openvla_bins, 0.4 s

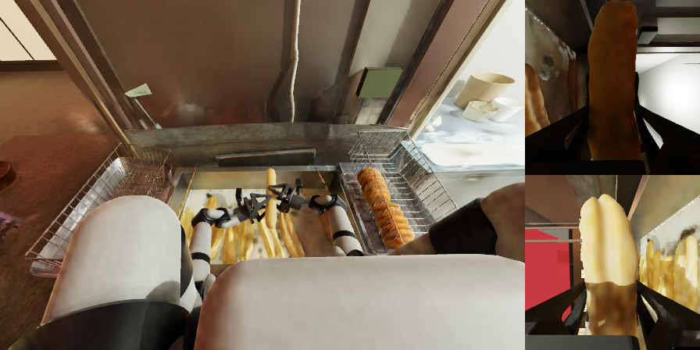R 33 74 749, -90 -30 31, 2 69 72, 67. L 24 108 718, 90 -33 29, -2 -68 -73, 68. Base. Camera 841, -2 -68 -73

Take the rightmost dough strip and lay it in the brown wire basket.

128 128 128 128 128 128 182 129 127 128 128 128 128 226 128 128 128
